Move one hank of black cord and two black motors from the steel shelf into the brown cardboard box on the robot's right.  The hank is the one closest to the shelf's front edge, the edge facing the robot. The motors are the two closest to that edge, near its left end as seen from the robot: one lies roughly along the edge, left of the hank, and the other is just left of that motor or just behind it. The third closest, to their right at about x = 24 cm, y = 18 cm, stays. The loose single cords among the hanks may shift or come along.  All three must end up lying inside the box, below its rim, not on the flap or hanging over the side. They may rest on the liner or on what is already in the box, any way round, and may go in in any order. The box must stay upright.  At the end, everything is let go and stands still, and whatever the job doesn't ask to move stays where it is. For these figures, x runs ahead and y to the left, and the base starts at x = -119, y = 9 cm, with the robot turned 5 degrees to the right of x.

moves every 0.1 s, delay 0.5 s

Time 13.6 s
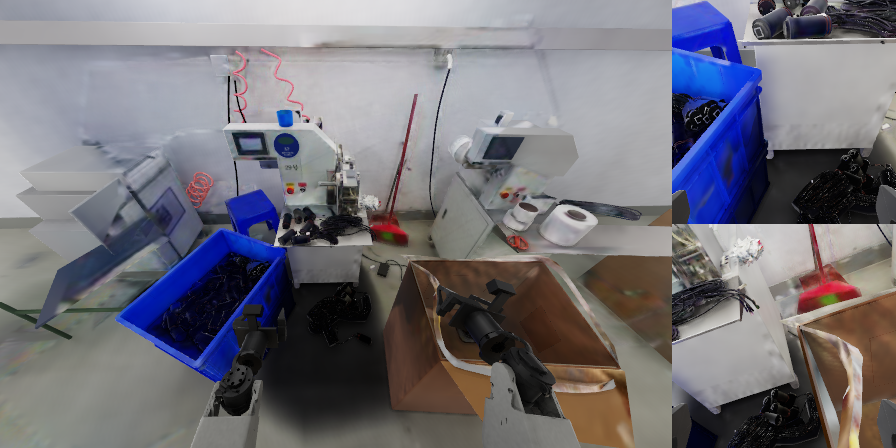C542 R580626320503537593594530485089e553648173 L452656323500535594600501499089e457645164 E500542

B520505499
B520505498
B519505498
B519505499
B519505499
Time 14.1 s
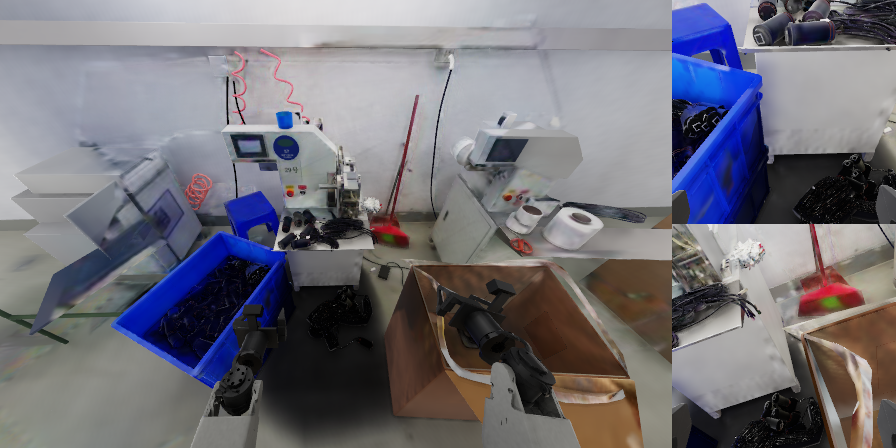C542 R579627327502537593594530486089e553649179 L451657329499535594600501500089e457646170 E500542

B520505499
B520505499
B520505499
B520505499
B519505499
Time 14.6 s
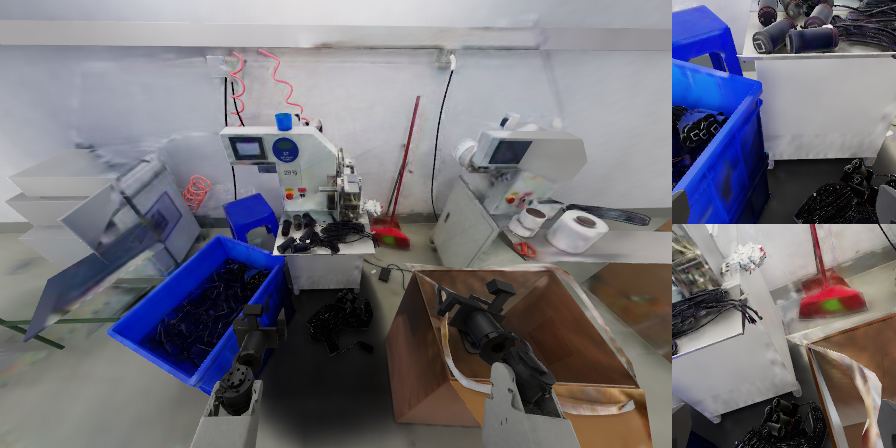C542 R579629327501537593594530487089e554651180 L451658329499535594600501501089e458648169 E500542

B519505498
B519505498
B520505499
B520505499
B520505499
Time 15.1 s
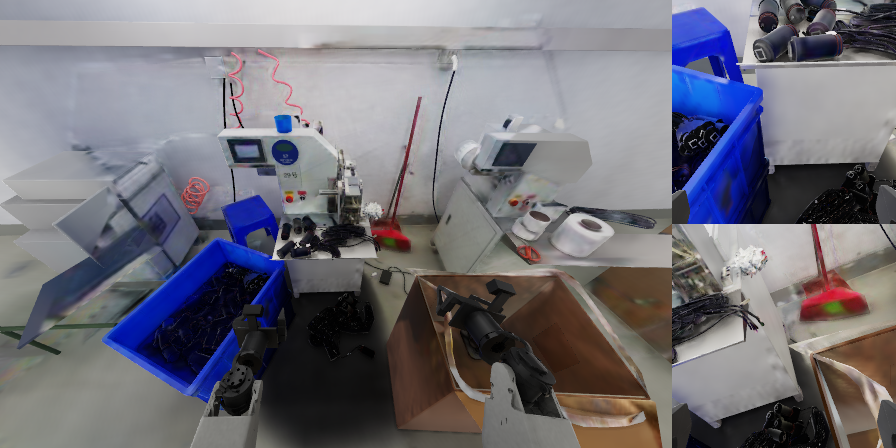C542 R579630330501537593595530487089e555652183 L451659331498535594600501502089e459649172 E500542

B520505499
B520505499
B519505499
B519505499
B519504499
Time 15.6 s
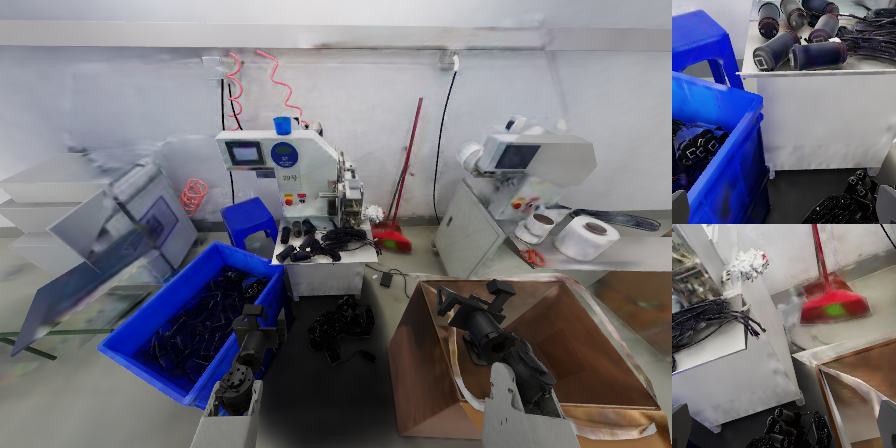C542 R576625326503537593594530485089e549647179 L448655330501535594600501499089e453644171 E500542

B520504498
B520504498
B520505499
B520505499
B519505499
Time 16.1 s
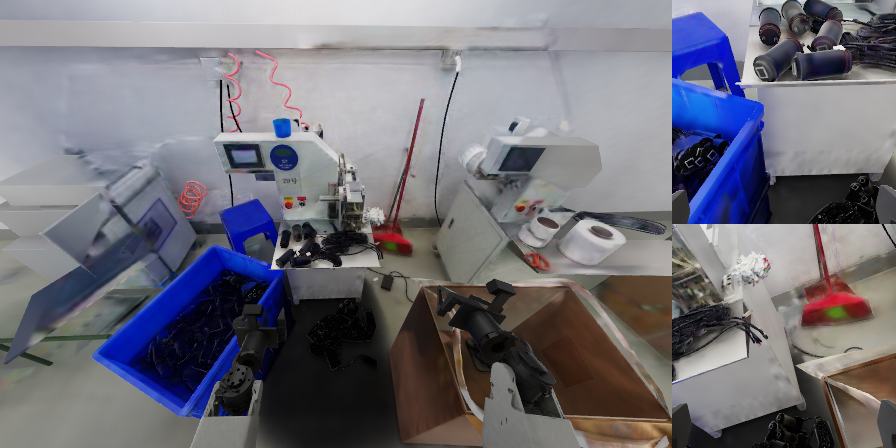C542 R578626325502537593594530486089e553648178 L450656327499535594600501500089e457645168 E500542

B519505499
B519505499
B520505499
B520505498
B520505499
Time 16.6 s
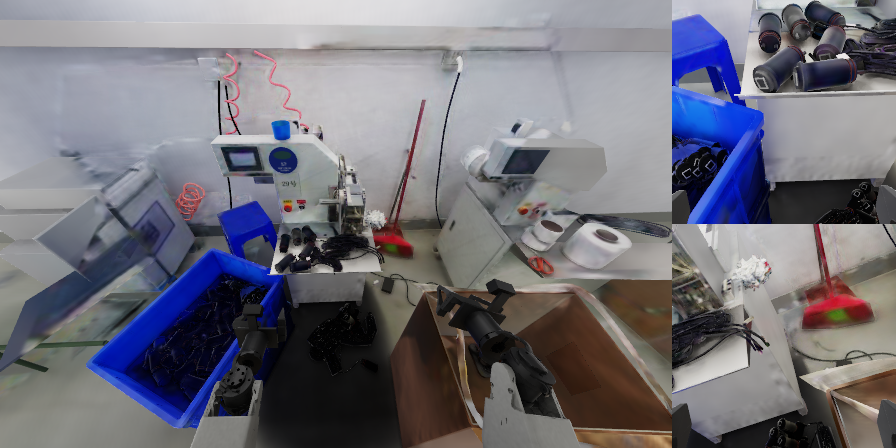C542 R579628326502537593594530486089e554650178 L451657328499535594600501500089e458647168 E500542

B520505499
B520505499
B520505499
B520505499
B519505498
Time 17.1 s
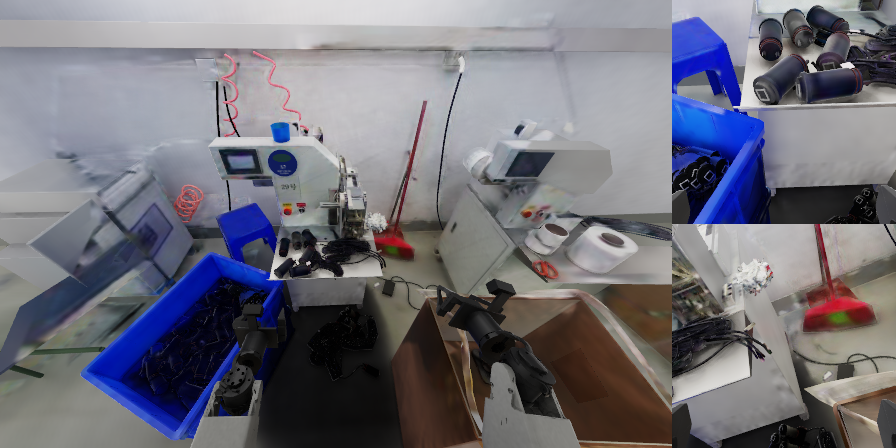C542 R578628324501537593594530487089e553650177 L450657326499535594600501501089e458647167 E500542

B519505498
B519505499
B519505499
B520505499
B520505499
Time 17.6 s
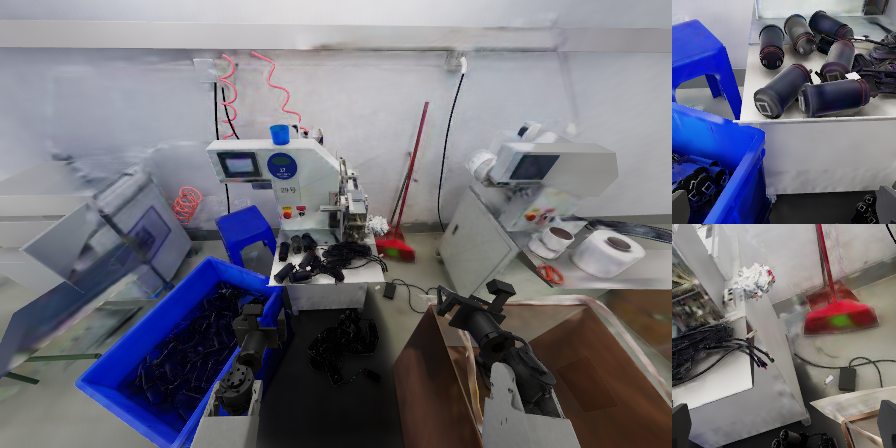C541 R577623329500537593595530488089e554645181 L449653328498535594600501502089e459642169 E500542

B520505499
B520505499
B520505499
B519505499
B519505498
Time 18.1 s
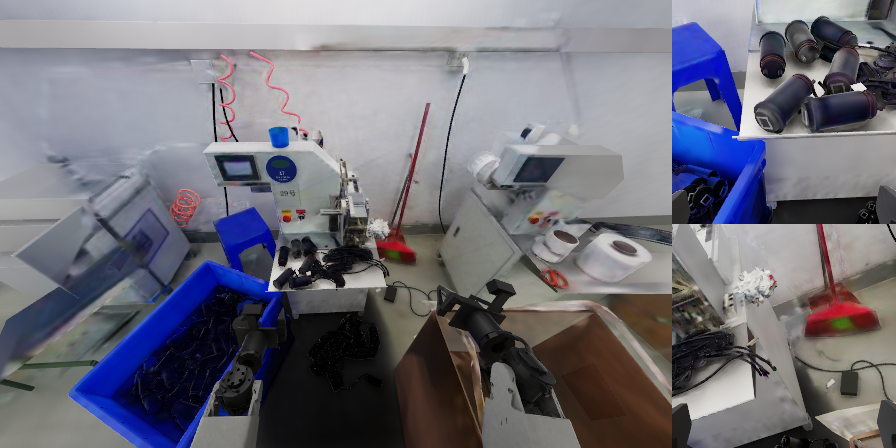C542 R575627328502537593594530486089e550649181 L447657330499535594600501501089e454646171 E500542

B519505498
B519505499
B520505499
B520505499
B520505499
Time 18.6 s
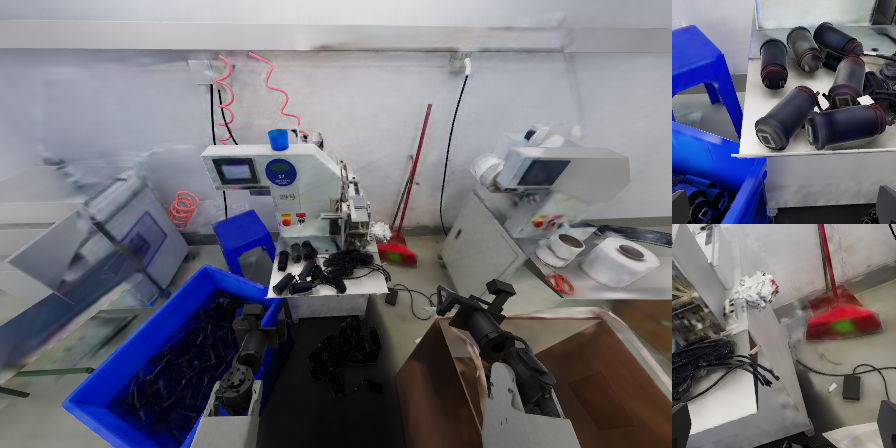C543 R577629324501537593594530487089e553651176 L449658325498535594600501501089e458648166 E500542

B520505499
B520505499
B520505499
B520505498
B515504499
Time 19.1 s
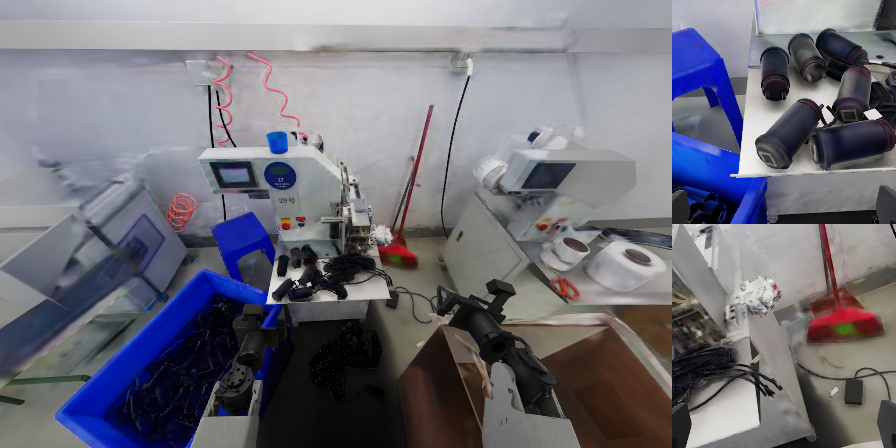C542 R576632326501537593595530487089e552654178 L448661326498535594600501502089e457651167 E500542

B509503499
B505502500
hold
hold
hold
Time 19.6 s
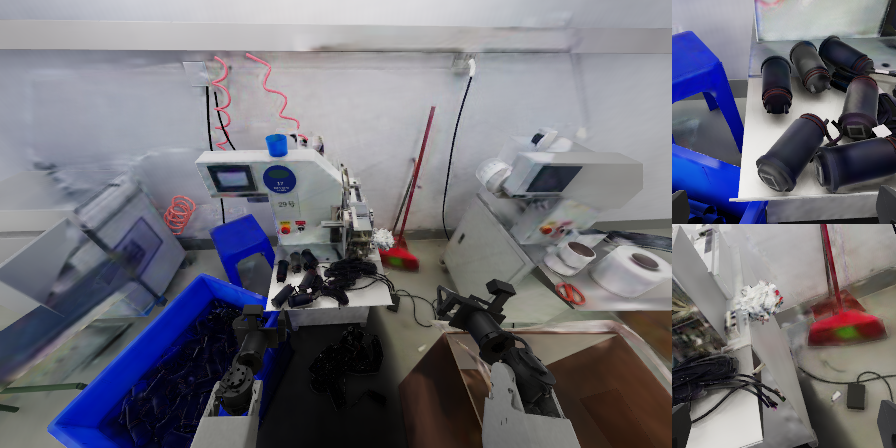C542 R580625327502537593594530486089e555647179 L452655329499535594600501500089e459644170 E500542

hold
E350579
E350579
E385536
E456501
hold
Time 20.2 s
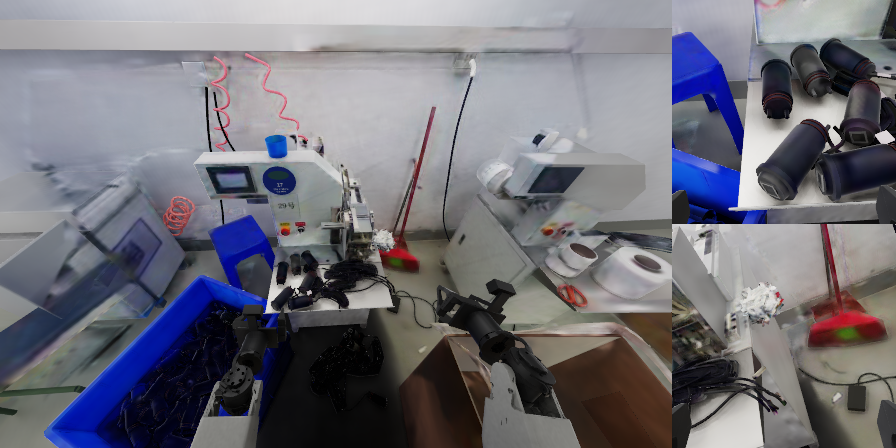C541 R578627327501537593594530487089e553649179 L450656328499535594600501501089e457646169 E497544

hold
R498499500500499500500 L500498495
R497500499500498499500 L500498490
R492501498500495497500e531501515 L501498480
R487502497500493496500e542502523 L502500471
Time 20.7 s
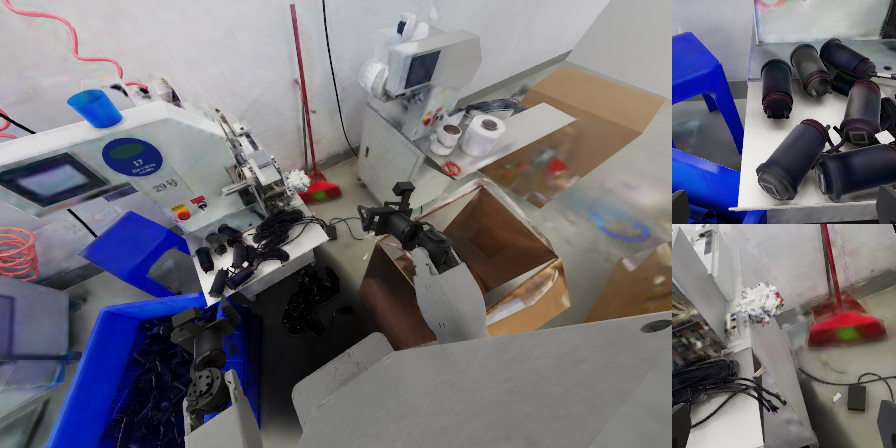C558 R529623343455537581589530535089e581645203 L417653281453535581587501550089e502642146 E470558

R479504495500487493500e547503533 L504501465
R475506494500484490500 L504501463
R470506493500482489500 L504500462
R465504493500481490500 L504499462
R466505494500480490500e544496566 L505500463
R467505495500480489500e558487585 L504500463
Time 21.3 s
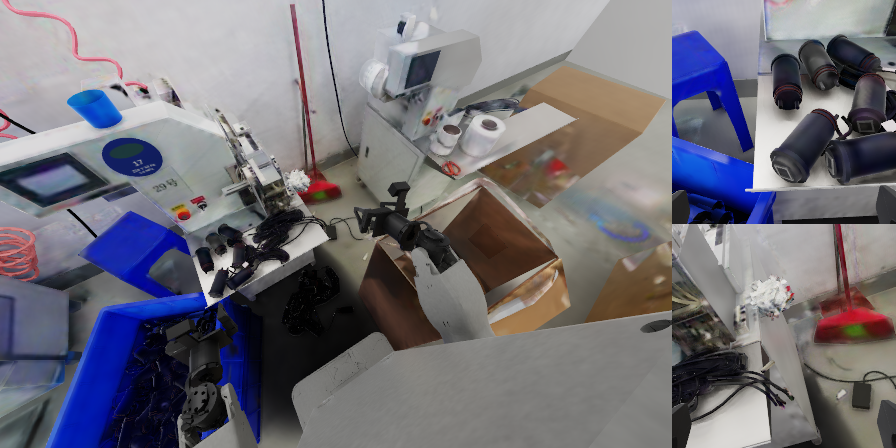C558 R525624342451539578587528541089e589646208 L417652273452535581586501551089e505639140 E470558

R463507493500478487500e566476605 L504500465
R457510491500474485500e565465625 L504500467
R451513489499470482500e560453643 L504499476
R448516489499467480500e551441657 L502499483e515488496
R446518488500464478500e541429668 L502498493e513495503
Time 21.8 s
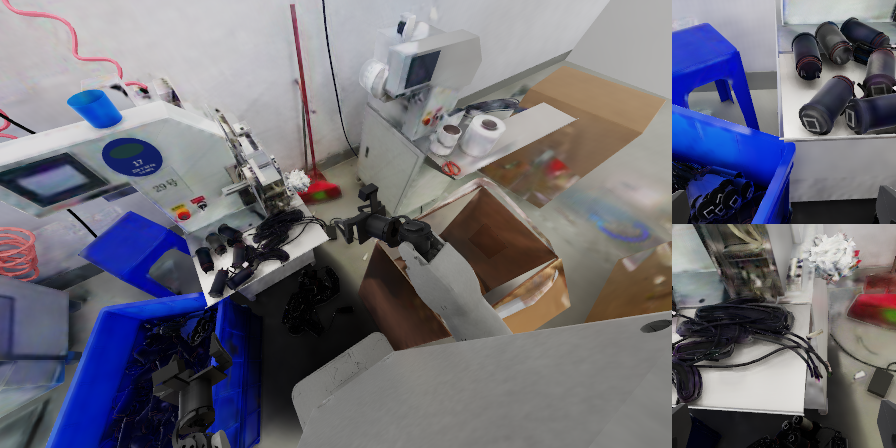C558 R510628337437549560575517564089e605647227 L418653256452535581586501551089e511629126 E470558

R445521489500462476500e528416676 L500496498
R445524490500460474465e514405680 L500496500
R445527492500459471465e499394682 L500496501
R444531491500456469479e484383683 L500496501
R442535492500453467500e469372685 L500497500
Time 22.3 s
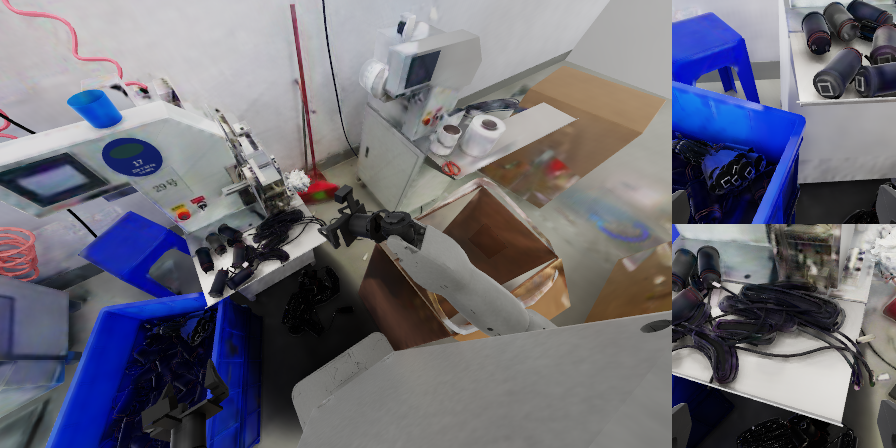C558 R497630333429554544559513579089e618642253 L419654243453536581587501550089e515620118 E470558

R440540492500450464500e454362685 L500498500e505500505
R439544493501447461500e438351685 Le506500506
R438549495501444459500e422343682
R437553496502441456500e406335678 L499498500
R431560497505440454500e387333671 L499498500
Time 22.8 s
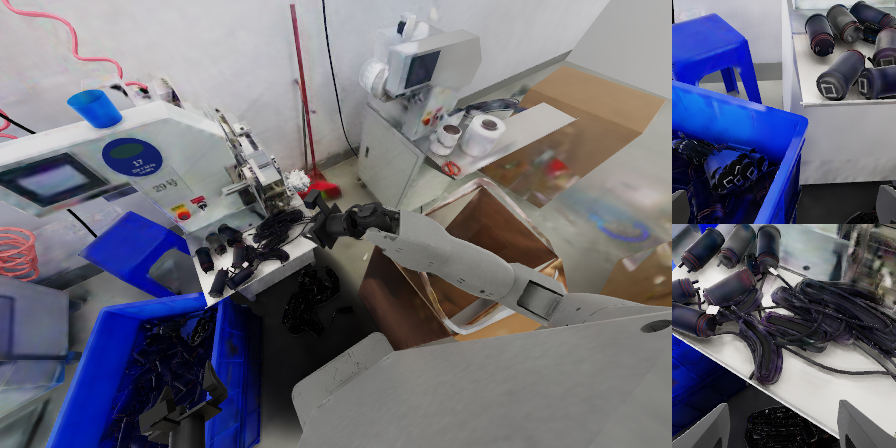C558 R481630327425560527539509591052e619634279 L419653242453536581586501550089e517621119 E470558

R425566498509439453500e368329663
R419573497513437451500e349328653
R412579498516436450500e331328641
R407586498520435449500e315331627
R401592497523433449500e298335611
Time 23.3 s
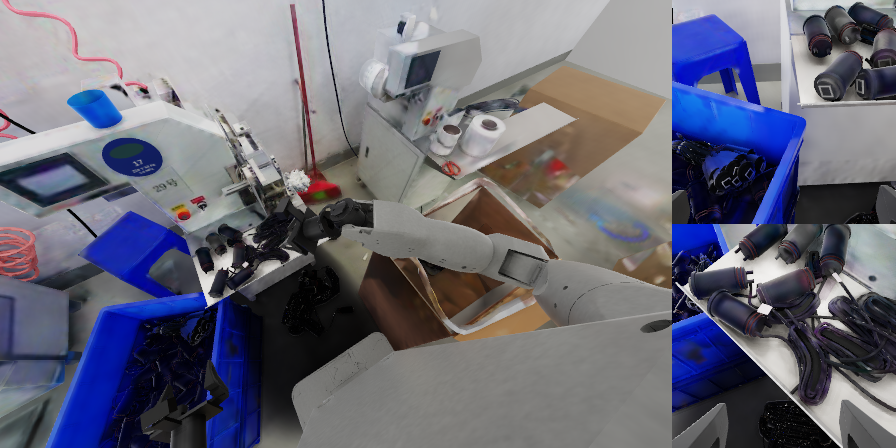C558 R467632320424564509518508598053e612627298 L419653243453535581586500550089e519621120 E470558

R402596500526433449500e293342596 Le503500502
R403601505529434450500e289354580 Le503503501
R412603512531437451500e298366566
R421599517532441453500e307375554 L500505499
R432587526532446456500e323383546 L500502499e500505499
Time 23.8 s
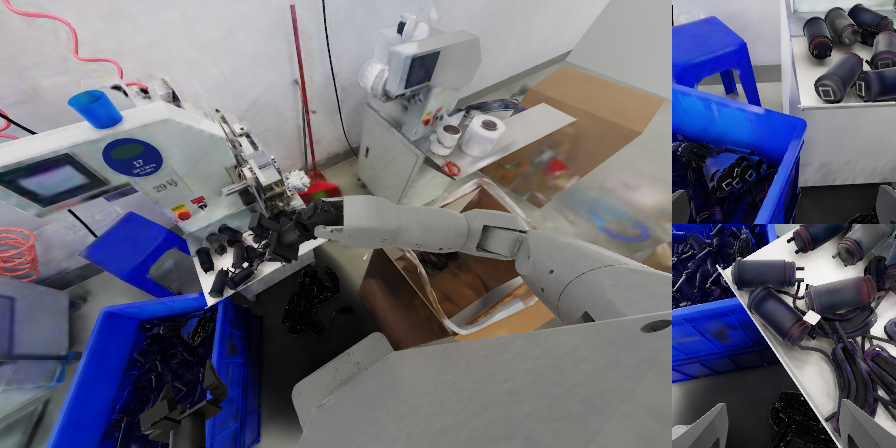C558 R455638312429570493498509600053e600619312 L419653243453535581586501550089e519621120 E470558

R444577534531452460500e342394538 L500495501e500508499
R457568539530459464500e362404530
R468554542527465468500e383411524 L500507499
R475539546525472473500e402421518 L500504499
R480525546522478478500e421433514
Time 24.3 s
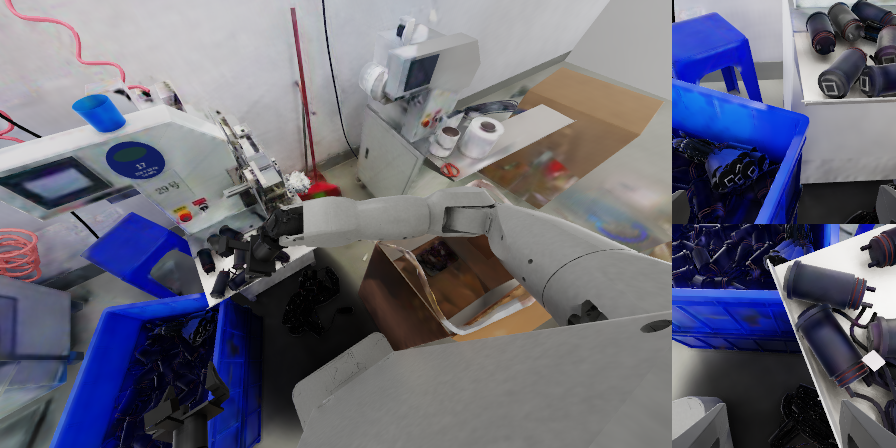C558 R437648301440577477475509596053e578609322 L416655242453536581587501550089e516621120 E470558

R485515542518484484500e440447509
R489506533513490489500e459462506
R491498520508495495500e477479503
R493496507503498500500
R497499499
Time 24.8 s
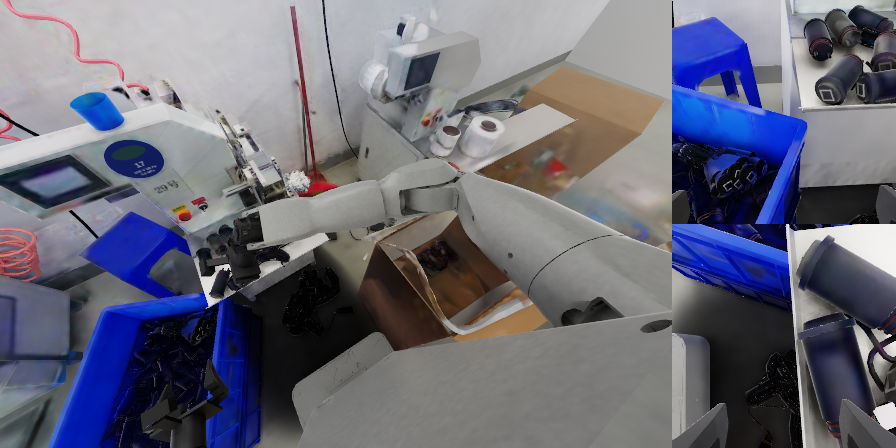C558 R430663302464589474450505586053e556596330 L419654243453535581587501550089e519622121 E470558

R501504498
R502504499
R501503499
R501503499
R501503499
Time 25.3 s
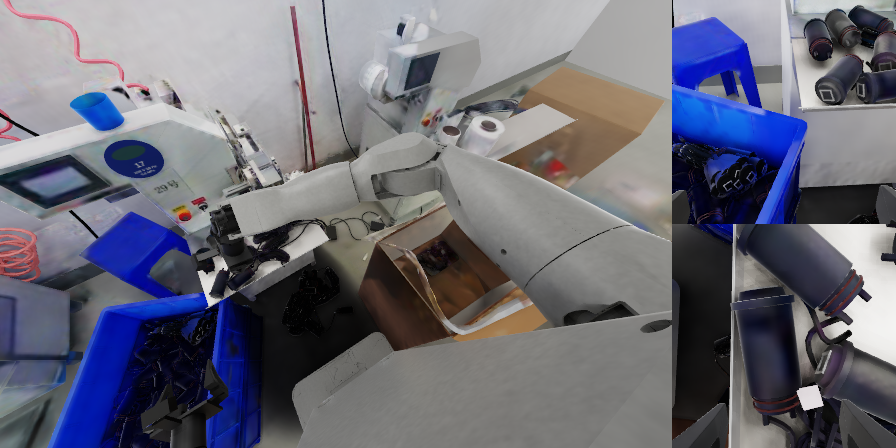C558 R425663312476596483441499581053e542583332 L419654243453535581586501550089e519622121 E470558

R500503499
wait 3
R499505499501498499500
R499509497501496499500
R497516495502493498500e489511492
R493518490503490497500e484515487
R491521489502492498500
R493522487500495499500
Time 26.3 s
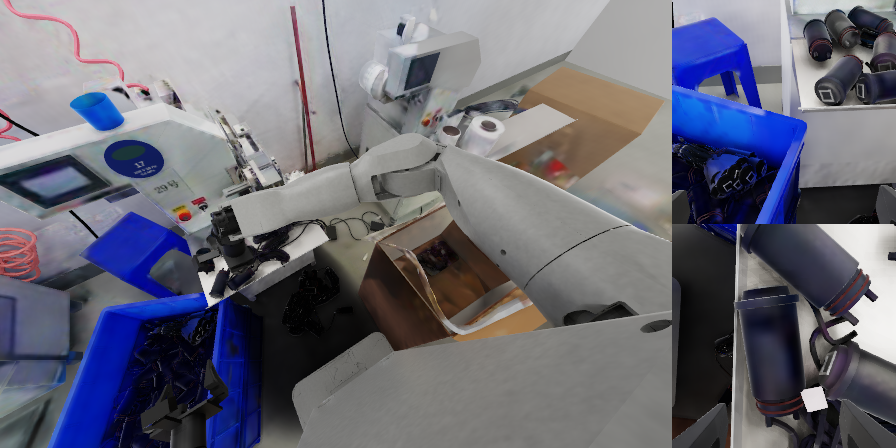C558 R426664311477596483440500580053e542583332 L419653243453535581587501550089e519622121 E470558

R495522492e495525486
R495522496e498530484
R497524493
R500523493
R497511495500500500460
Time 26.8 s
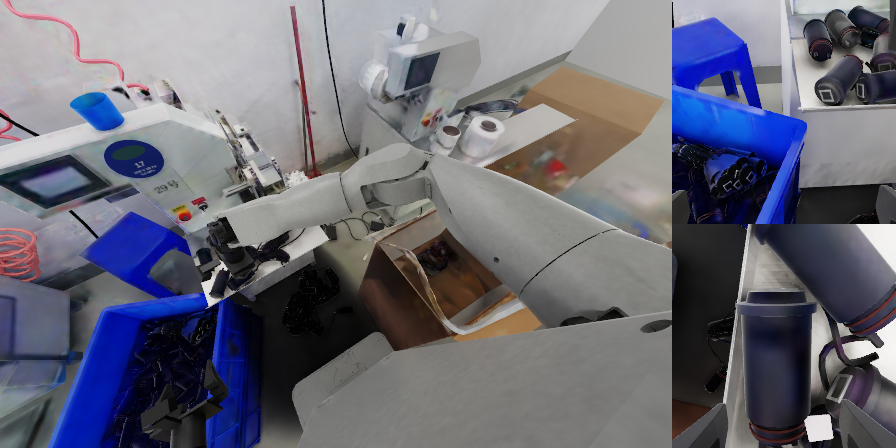C558 R425672309483597484430499572053e538587329 L419653243453535581587501550089e519622121 E470558

R496503497500500500460e499510494
R497501499500500500460e500508496
R499502499500500500461
R499501499500500500461
R500494501
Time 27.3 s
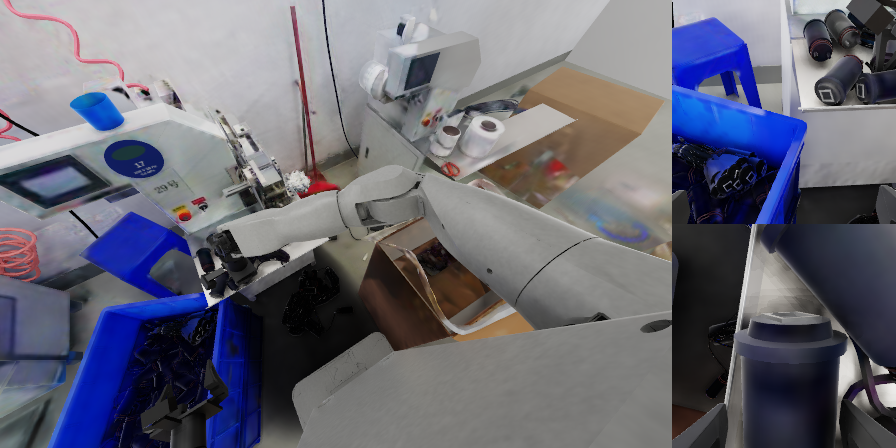C558 R424682307484597483430501571047e536596323 L419653243453535581587501550089e519622121 E470558

R502489501
R505476504
R506464509e514494511
R512455520e523490517
R518456528
